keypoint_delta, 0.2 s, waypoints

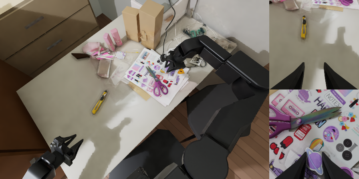R 123 691 397, -47 88 -11, -24 0 97, 29. L -306 625 24, 39 61 69, 87 0 -50, 38. Base. Camera 722, -8 92 37, 100 9 0

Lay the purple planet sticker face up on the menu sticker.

R502486502496499506499498497 L500500500504500498496500502
